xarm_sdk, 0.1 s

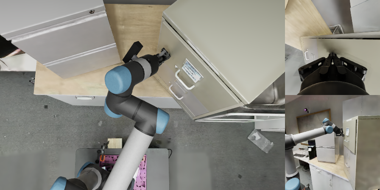R 582 -230 583, 49 -58 -65, 42 -50 76, 1. Camera 290 -143 1414, 17 0 -99, 0 -100 0
arm.set_servo_cartesian([582.1, -229.5, 583.2, 130.3, 0.0, 40.0])
arm.set_gripper_position(13)

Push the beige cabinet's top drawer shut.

arm.set_servo_cartesian([592.3, -243.8, 583.2, 130.2, 0.0, 39.9])
arm.set_gripper_position(0)
